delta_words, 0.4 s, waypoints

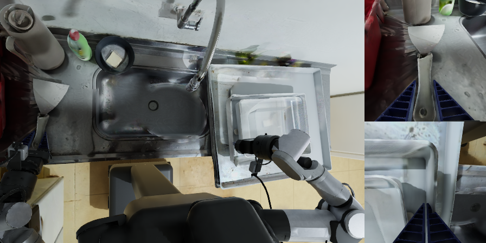R 500 788 -79, -6 100 -8, -100 -6 -7, 6. L -253 863 -29, 13 53 84, 99 -1 -14, 34. Camera 897, 31 95 2, 95 -31 0

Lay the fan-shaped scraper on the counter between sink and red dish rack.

R left 24 down 10 near 3 ccw 1 tipright 1 close 6 L right 0 tipaway 0 close 34
